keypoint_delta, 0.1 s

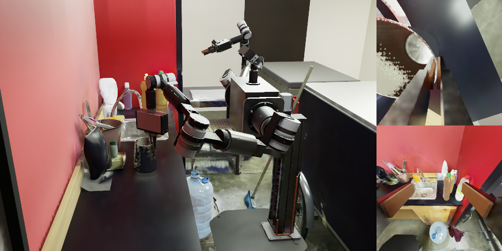R 104 359 2332, -93 36 -12, -12 1 99, 74. L -154 640 1472, 1 100 0, 83 -1 -55, 3. Camera 774, 0 34 94, 100 0 0

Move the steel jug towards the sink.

L499505502494500500505500500
